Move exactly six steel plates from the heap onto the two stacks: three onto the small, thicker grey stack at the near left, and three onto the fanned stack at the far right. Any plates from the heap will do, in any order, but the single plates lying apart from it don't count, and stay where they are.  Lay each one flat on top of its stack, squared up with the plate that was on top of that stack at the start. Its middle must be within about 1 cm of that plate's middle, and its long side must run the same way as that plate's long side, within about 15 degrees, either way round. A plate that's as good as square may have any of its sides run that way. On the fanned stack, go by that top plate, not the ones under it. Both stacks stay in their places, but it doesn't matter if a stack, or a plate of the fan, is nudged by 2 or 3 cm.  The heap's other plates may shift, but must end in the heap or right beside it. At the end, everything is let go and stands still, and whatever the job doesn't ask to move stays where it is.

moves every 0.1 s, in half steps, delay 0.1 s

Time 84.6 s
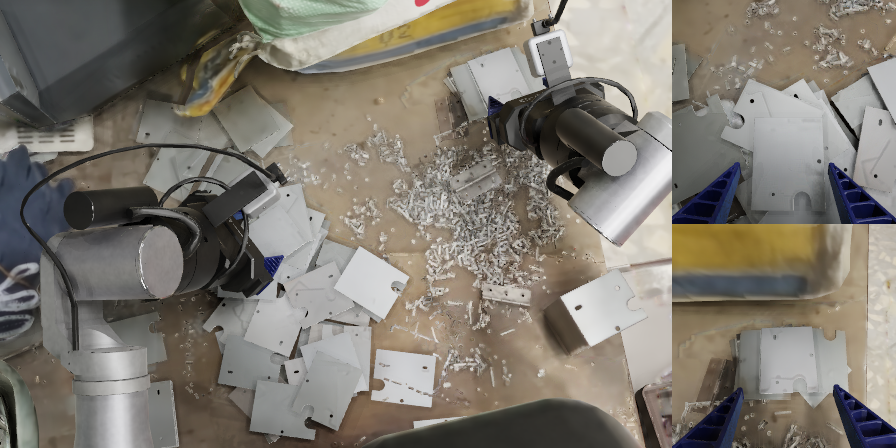C575 R559762363475571566594500535069e615693268 L486773317545583532561497421068e457714230

L502506501
hold
hold
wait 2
L502500501500500500479
L500500500500500500479
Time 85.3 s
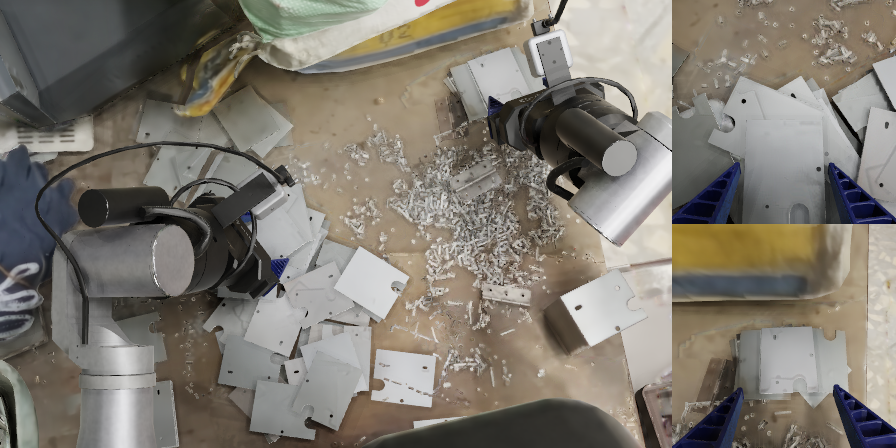C575 R559762363475571566594500535069e615693268 L486774317545584531561497421059e457713231

L500500500500500500489
L500500500500500500489
L500500500500500500489
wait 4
L500496497e500502497
L498484493501496498490e503506487
L496468486504492498490e506512474
L494454479505488497490e508516462
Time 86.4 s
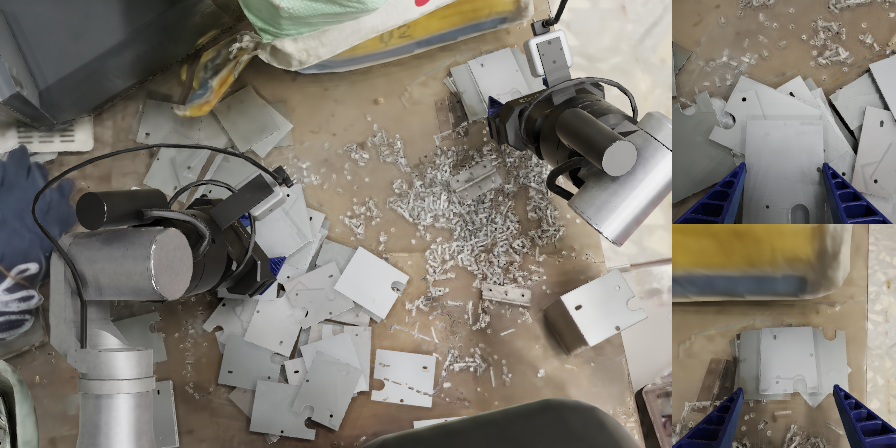C575 R559762363475571566594500535069e615693268 L486771316544583533563497423059e458714228

L491446474505486497490e511516457
L483442470507482498490e513516454
L479440469508482499490e515514452
L478446468507484501490e512512458
L479458472506486500490e510508467
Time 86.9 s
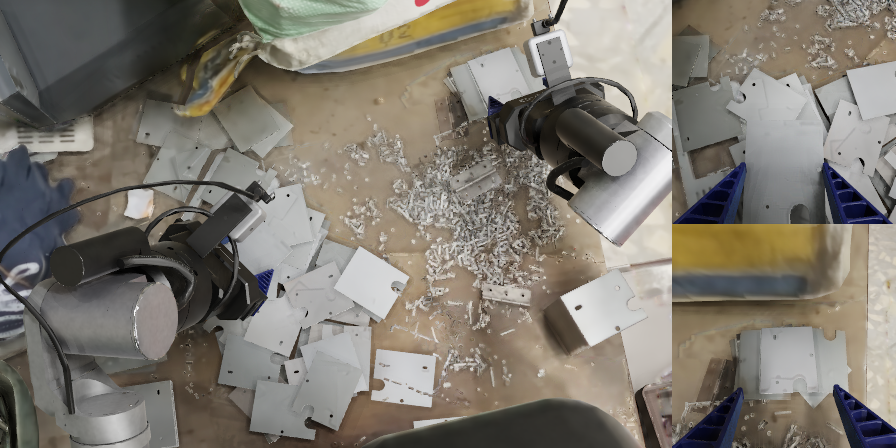C575 R559762363475571566594500535069e615693268 L481757308540581543574500433059e460718218

L487474481503490500490e508504478
L494490492e504502493
hold
hold
hold
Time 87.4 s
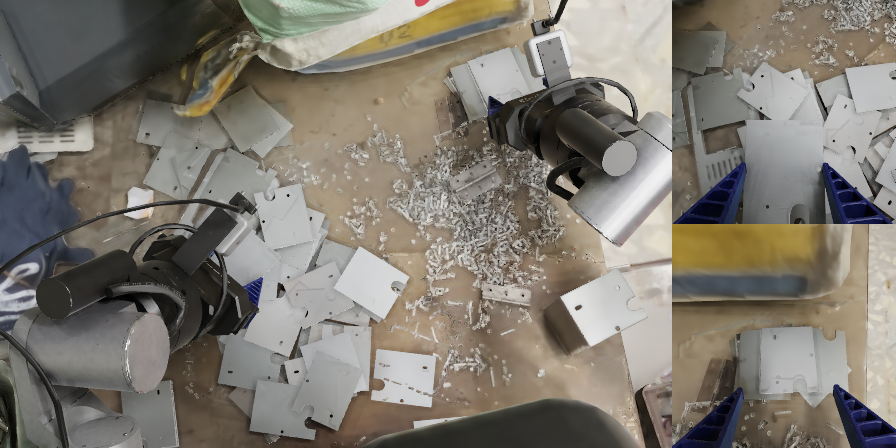C575 R559762363475571566594500535069e615693268 L480754305538580546577501436059e461719213

hold
L497504497501498498490e501502493
L489514488500490497490e502504476
L477530475498480499490e505506451
L467542461498472499490e510504427
L460548445500466497490e514500407
L453550431500460497490e517492391
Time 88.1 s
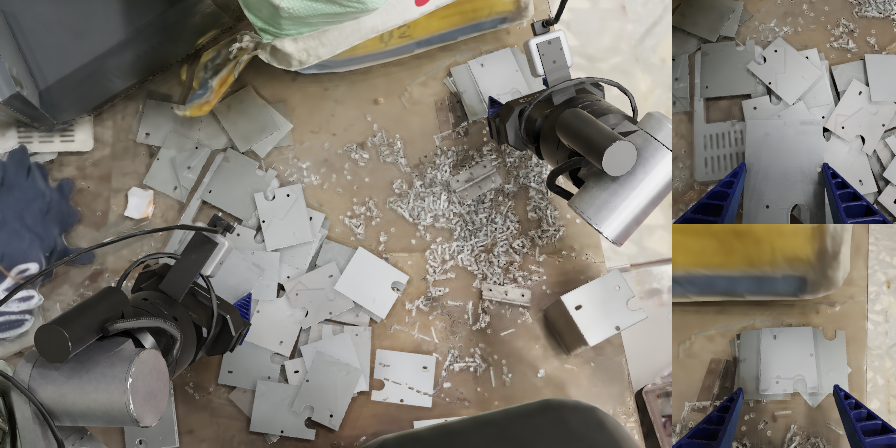C575 R559762363475571566594500535069e615693268 L473761299529579553588499453059e464718200

L450546417500458500490e522482382
L452536409500458500490e527470379
L454524403503458500490e532458380
L457512403504460501490e535446385
L461500404503464500490e536438396
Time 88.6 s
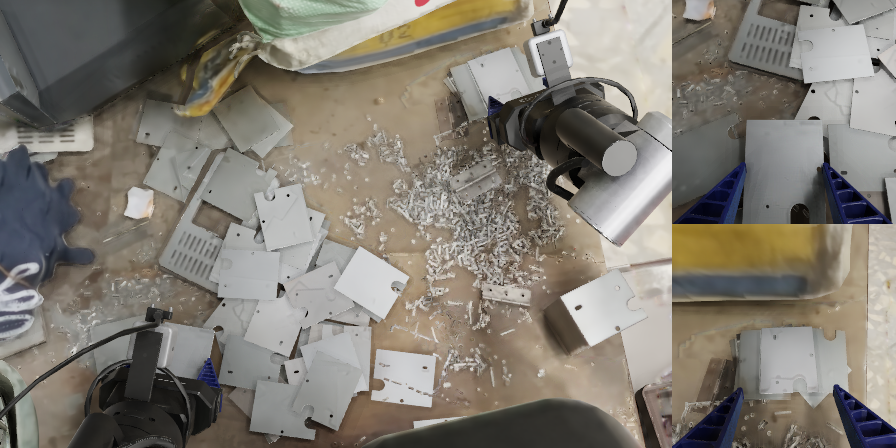C575 R559762363475571566594500535069e615693268 L459769276506578563600499492059e471711171

L466490413504468501490e536436412
L473484424504474501490e534436426
L482482438504480501490e527442444
L485484456503484503490e518454460
L494490474502492501490e511474478
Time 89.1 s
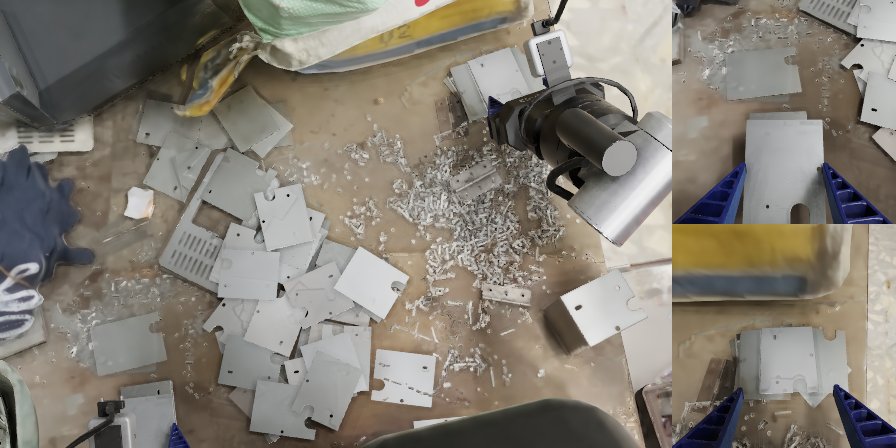C575 R559762363475571566594500535069e615693268 L452765259490575565599500515059e478697154

L501496490e505490491
hold
hold
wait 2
L497520521
L492542543
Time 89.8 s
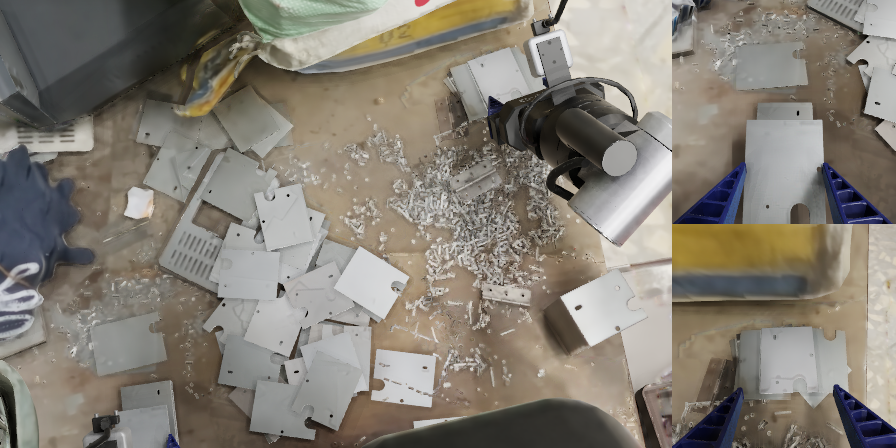C575 R559762363475571566594500535069e615693268 L452766259490575566599500516059e478696153

L493546542e463540534
L495542527e455526522
L500524513
L502508504
hold
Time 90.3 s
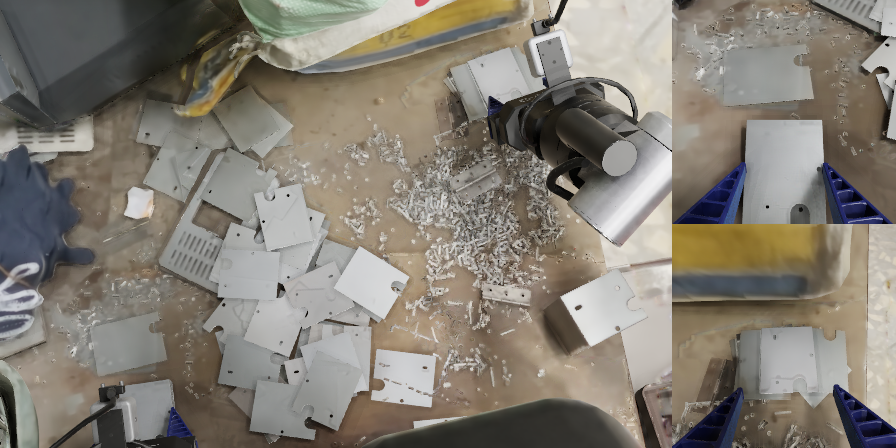C575 R559762363475571566594500535069e615693268 L451773266490575566599500516059e473702158

hold
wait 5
L498502499498500499514
L498502499498500499509
L497498500502500501505
hold
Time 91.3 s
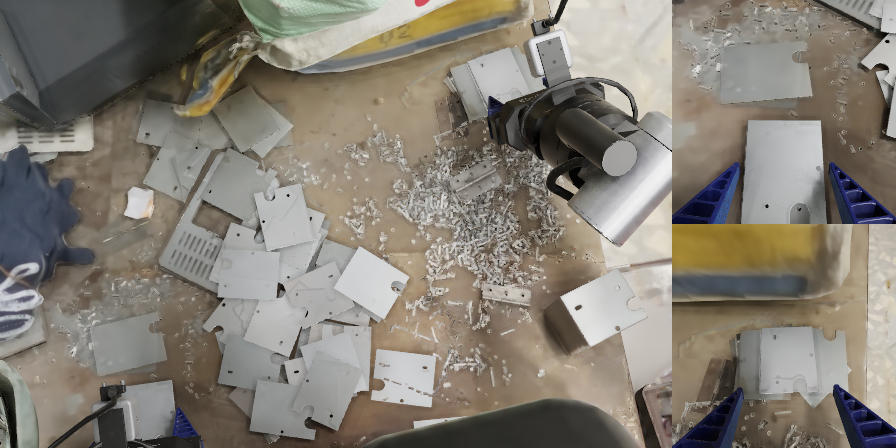C575 R559762363475571566594500535069e615693268 L451774266490575566599500516068e472702158

hold
hold
L502476494
L502452488
L502444488e471476475
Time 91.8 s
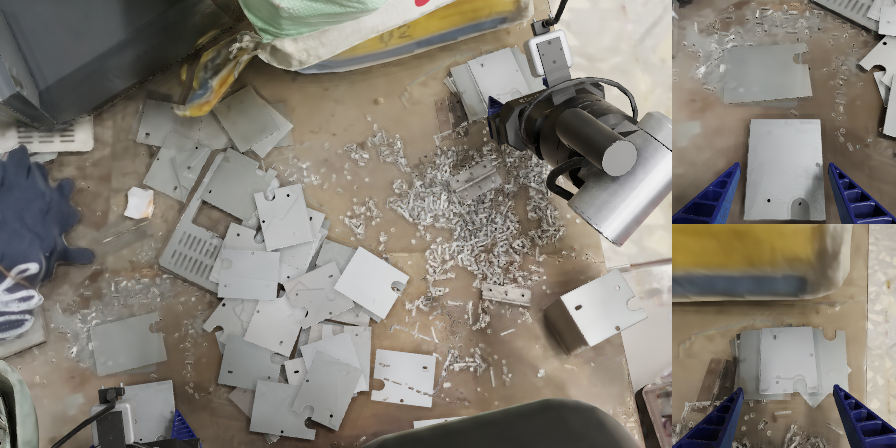C575 R559762363475571566594500535069e615693268 L452770264490575565599500516068e472701156

L499450489e463476476
L505472494
L501490498
hold
hold
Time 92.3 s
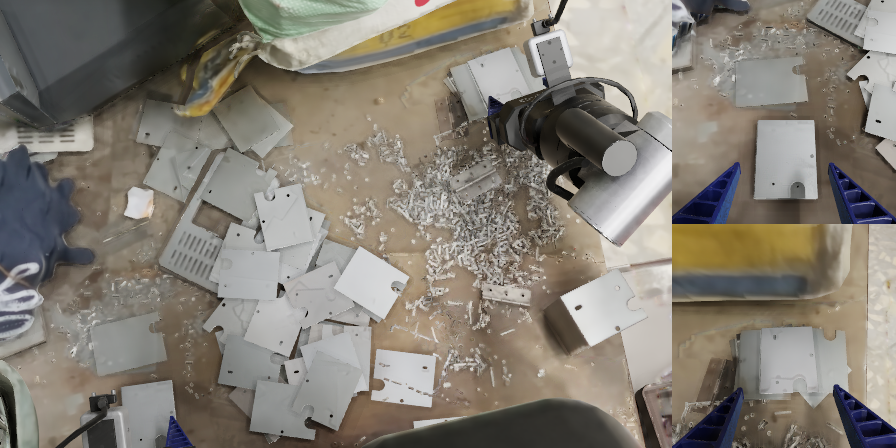C575 R559762363475571566594500535069e616693267 L451764262490575565599500516068e468697153

hold
R487500478500492500500
R473500458500486500500
R452500427500478500500
R440498407500472500500
R435500394497468500500
R432500395498468499500
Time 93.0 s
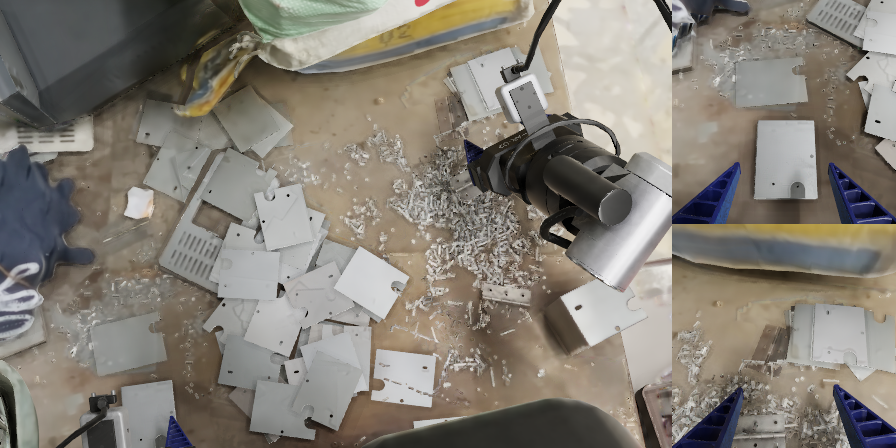C575 R547762344462571560584500554069e620693262 L451763262490575566599500516068e468697153

R432498395500468500500
R432498392499468502500
R435498394499468502500
R432498395500468500500
R437498399500470500500
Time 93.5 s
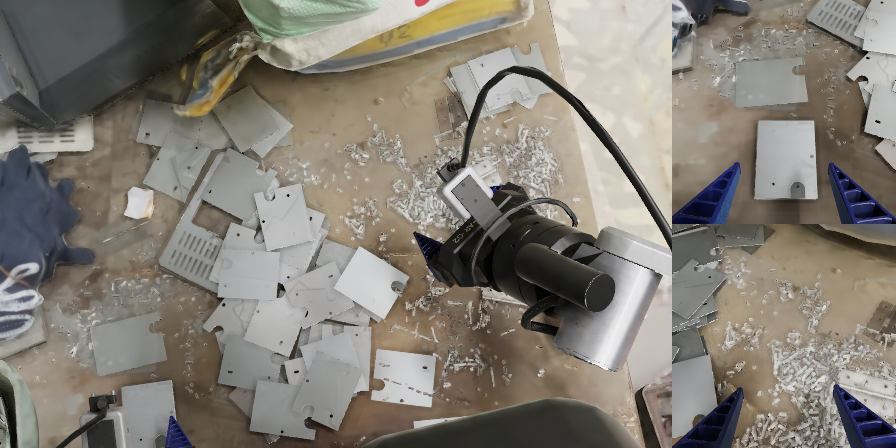C575 R530761318447571547566499575069e623694257 L451763262490575566599500516068e468697153

R435498400499470502500
R453500426499478502500
R466498447500486500500
R484500473500492500500
R492500488
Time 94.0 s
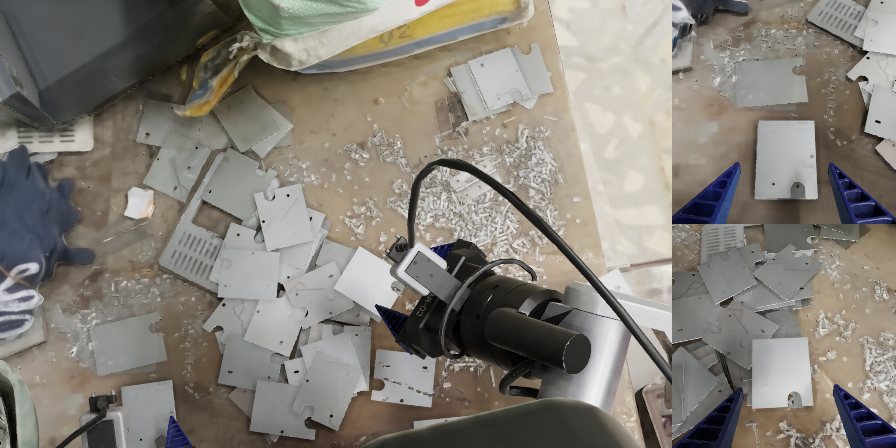C575 R519761301439571537552500586069e622696255 L451763262490575566599500516068e468697153

hold
hold
hold
R494516508503500503500e493510496
R476550522505502510500e476528485
R469580521507500514500e464542474
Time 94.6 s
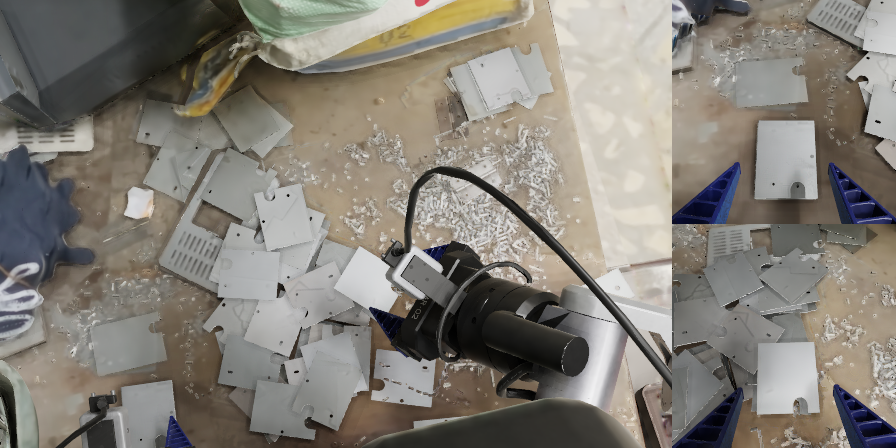C575 R517764303437567538551500586069e620698254 L451763262490575566599500516068e468697153

R481574510505500510500e471534478
R497540500e488514490
R500510500
R504506498
R504506498
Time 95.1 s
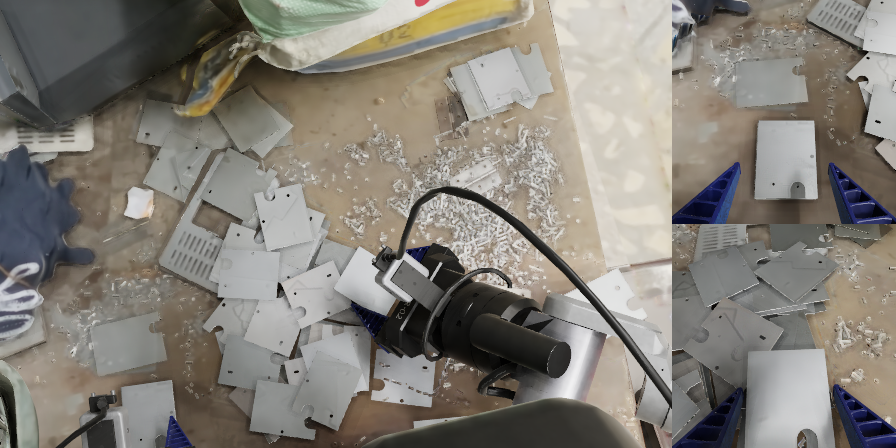C575 R514773304433563540551500586069e616703251 L451763262490575566599500516068e468697153

R504506498
R504506498
R504506498
R503506500
R503504500
R504504498
R504504498
R504504498
R504504498
R504504498
R504504498500500500480
R504504498500500500480
R506506500500500497489
R506506500500500497491
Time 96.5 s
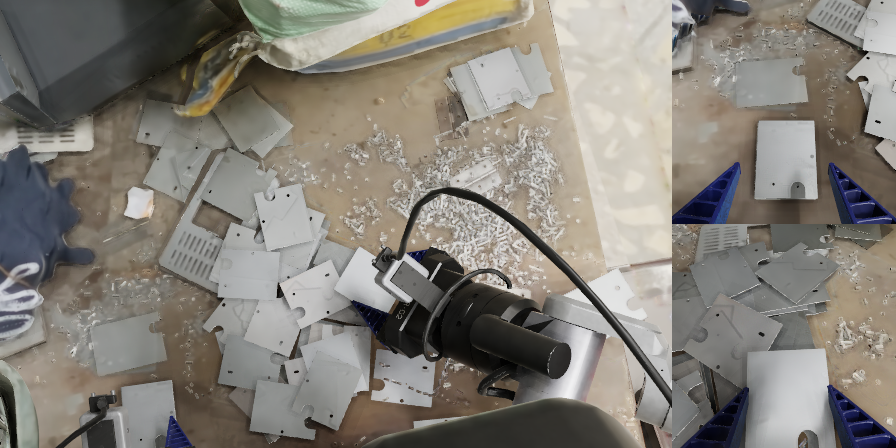C575 R514773304433563540551500586060e616703251 L451763262490575566599500516068e468697153

R504504501498500499490
R503502500500500500490
hold
hold
hold
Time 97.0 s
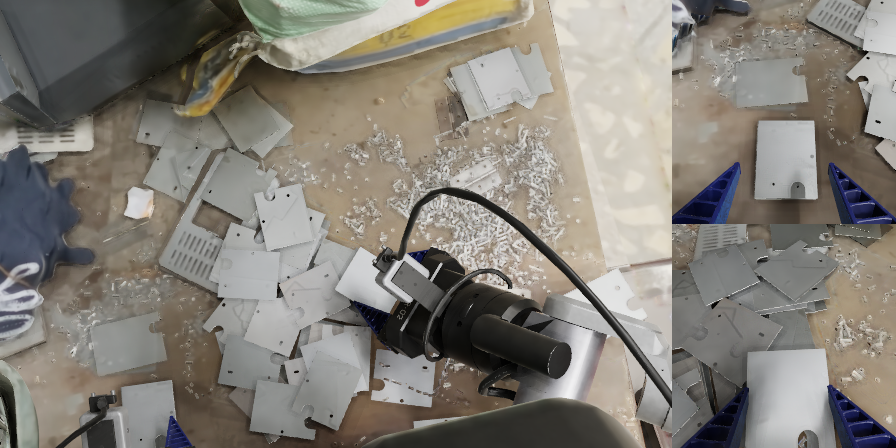C575 R514773304433563540551500586060e616702252 L451763262490575566599500516068e468697153

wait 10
R505474504497502492490
R508444506492502485490
R524434549494512492490
R542440589498524499490
R565470608501532498490
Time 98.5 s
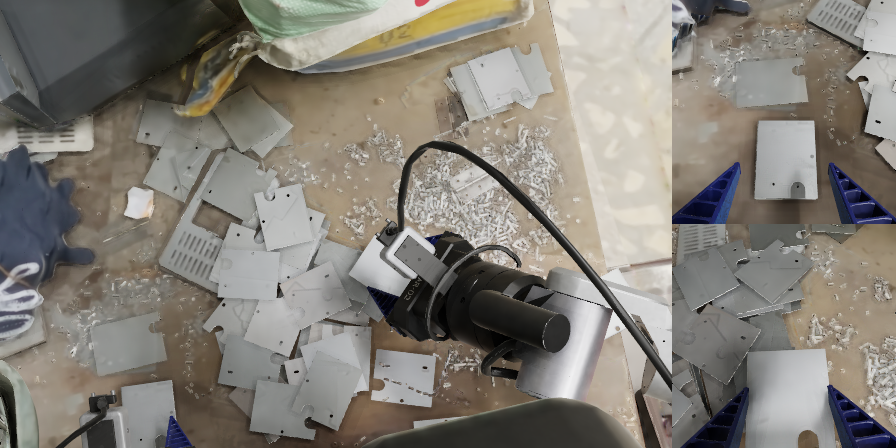C575 R522766313444572542560500580060e618698257 L451763262490575566599500516068e468697153

R564484613503532503490
R571496614503534503490
R572494616503534503490
R570494615503532503490
R570492618503534503490
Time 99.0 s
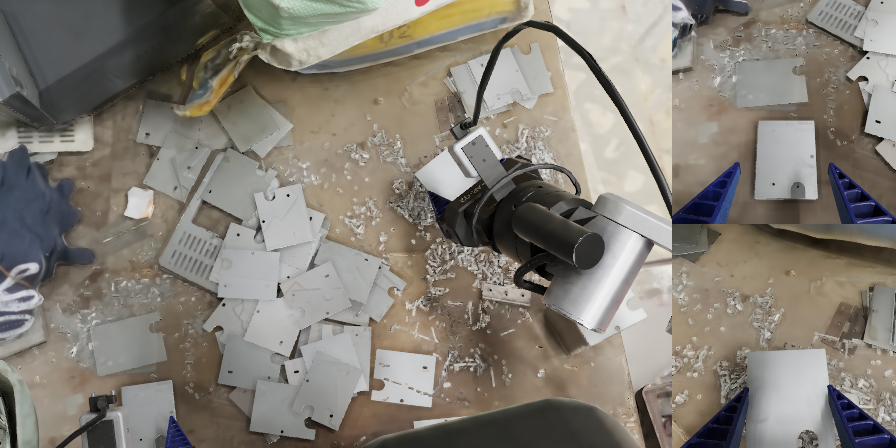C575 R542766341460572557581499558060e617696262 L451763262490575566599500516068e468697153

R569494614502534504490
R565494611502532504490
R548492586503524503490
R530490563503516503490
R508492533503508503490
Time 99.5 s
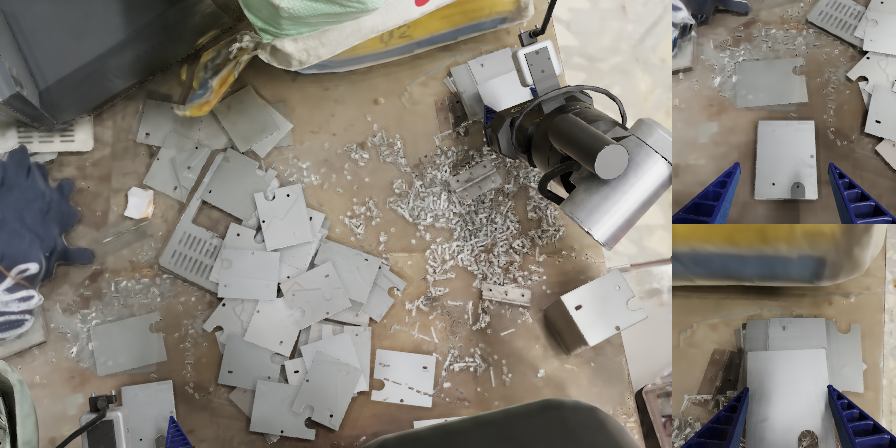C575 R559767364475572565593499536060e613695268 L451763262490575566599500516068e468697153

R495490515
R486490504
R490490505
R490490505
R489490504
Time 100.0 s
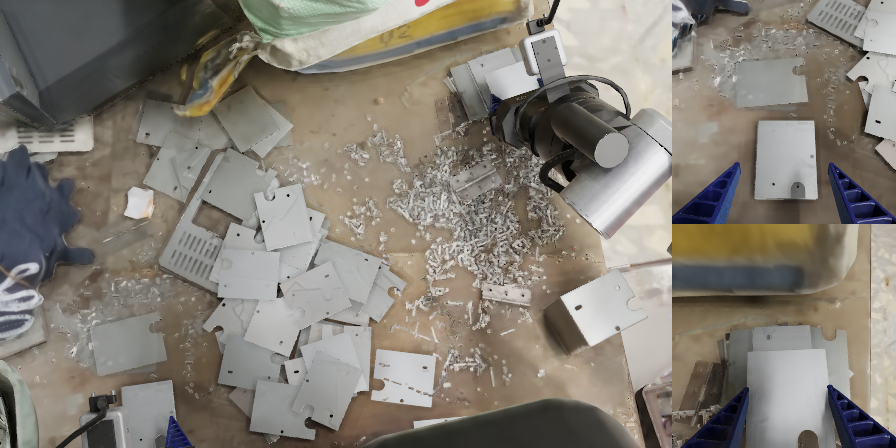C575 R559766366476571566594499535060e612695269 L451763262490575566599500516068e468697153

R492492503
R495496503
R496498502
hold
hold
